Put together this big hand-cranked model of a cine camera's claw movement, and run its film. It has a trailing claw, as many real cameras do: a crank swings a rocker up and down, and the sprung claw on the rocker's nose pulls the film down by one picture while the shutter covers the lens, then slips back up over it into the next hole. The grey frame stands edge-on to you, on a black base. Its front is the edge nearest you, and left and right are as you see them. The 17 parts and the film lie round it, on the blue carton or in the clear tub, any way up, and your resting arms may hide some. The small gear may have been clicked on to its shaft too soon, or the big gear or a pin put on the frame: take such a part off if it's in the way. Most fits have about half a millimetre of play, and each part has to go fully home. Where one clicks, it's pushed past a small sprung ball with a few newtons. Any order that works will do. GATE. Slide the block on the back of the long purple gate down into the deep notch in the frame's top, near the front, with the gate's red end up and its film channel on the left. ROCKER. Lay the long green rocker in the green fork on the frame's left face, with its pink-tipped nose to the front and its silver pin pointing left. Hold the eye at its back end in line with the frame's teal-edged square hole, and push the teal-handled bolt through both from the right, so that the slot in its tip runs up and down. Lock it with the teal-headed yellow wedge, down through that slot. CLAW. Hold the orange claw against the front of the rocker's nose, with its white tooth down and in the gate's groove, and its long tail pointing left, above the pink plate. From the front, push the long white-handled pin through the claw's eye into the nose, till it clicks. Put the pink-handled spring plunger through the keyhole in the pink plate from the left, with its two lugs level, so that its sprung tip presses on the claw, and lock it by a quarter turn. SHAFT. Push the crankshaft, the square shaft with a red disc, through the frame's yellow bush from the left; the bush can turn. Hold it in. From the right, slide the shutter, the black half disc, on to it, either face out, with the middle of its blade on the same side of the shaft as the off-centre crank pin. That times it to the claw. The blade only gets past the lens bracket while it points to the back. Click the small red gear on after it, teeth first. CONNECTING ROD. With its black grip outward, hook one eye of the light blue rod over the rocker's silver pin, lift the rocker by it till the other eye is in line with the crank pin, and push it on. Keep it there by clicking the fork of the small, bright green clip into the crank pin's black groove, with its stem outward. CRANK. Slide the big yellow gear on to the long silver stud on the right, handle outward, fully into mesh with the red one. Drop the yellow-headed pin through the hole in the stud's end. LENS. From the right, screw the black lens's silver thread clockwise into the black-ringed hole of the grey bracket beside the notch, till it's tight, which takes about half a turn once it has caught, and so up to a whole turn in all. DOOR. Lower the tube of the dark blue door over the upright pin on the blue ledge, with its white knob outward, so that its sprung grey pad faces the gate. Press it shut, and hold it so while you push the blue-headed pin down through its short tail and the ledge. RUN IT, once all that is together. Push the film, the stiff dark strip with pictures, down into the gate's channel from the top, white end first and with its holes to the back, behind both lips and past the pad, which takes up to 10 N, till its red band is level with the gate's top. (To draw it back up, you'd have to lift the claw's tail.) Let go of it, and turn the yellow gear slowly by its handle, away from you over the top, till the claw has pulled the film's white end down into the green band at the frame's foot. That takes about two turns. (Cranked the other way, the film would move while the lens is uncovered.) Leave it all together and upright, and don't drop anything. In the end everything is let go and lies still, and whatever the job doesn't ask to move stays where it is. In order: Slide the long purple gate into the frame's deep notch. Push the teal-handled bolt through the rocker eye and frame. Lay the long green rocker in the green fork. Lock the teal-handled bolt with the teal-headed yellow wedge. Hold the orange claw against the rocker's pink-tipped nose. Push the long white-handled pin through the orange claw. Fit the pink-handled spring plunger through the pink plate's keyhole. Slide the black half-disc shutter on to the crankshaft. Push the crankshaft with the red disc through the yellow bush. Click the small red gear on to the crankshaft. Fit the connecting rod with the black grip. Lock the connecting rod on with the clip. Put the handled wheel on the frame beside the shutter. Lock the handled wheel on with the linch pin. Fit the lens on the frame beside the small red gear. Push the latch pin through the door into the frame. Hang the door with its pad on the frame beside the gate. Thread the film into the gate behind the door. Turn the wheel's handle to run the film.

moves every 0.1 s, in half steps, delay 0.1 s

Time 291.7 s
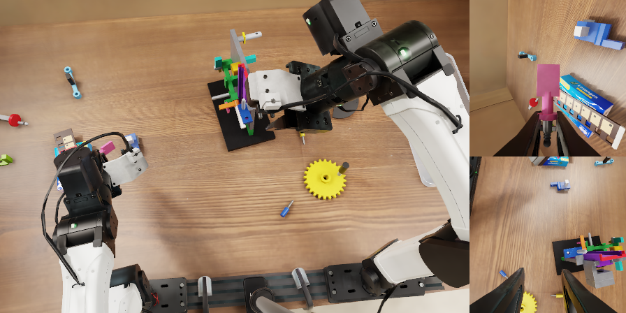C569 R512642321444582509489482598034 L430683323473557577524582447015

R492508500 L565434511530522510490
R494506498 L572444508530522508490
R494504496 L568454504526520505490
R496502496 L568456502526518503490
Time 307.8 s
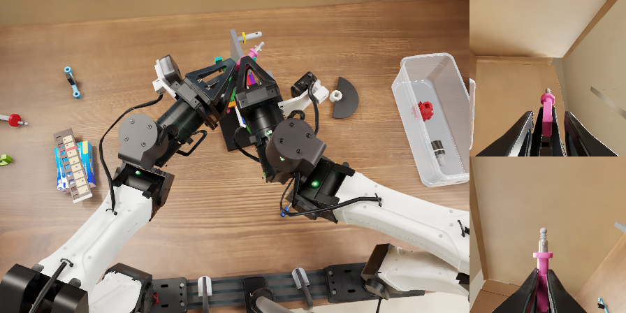C569 R502632344473493596518598512008 L496632342570477568480403488028

hold
L500500500500500500471
L500500500500500500471
L500500500500500500491
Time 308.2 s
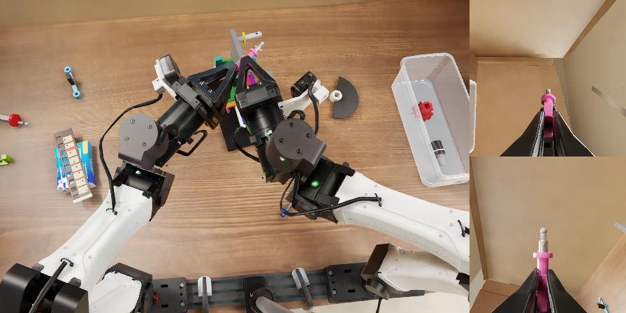C569 R502632344473493596518598512008 L496632342569477568480403488007

L500500500500500500494
L500498500500500500494
L500500500500500500494
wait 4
R500502500500500500514
R500502500500500500511
R500502500500500500507
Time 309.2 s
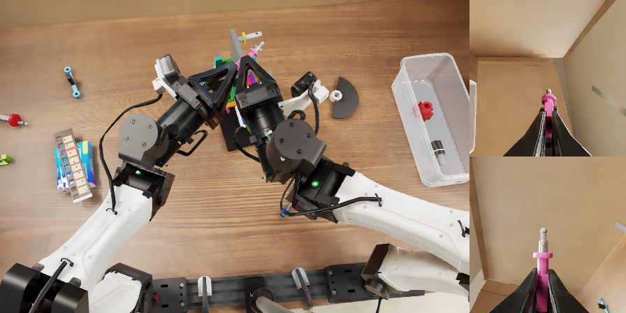C569 R502632344473493596518598512019 L496632342569477568481403487007

hold
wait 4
R505504478
R512506457
R521510441
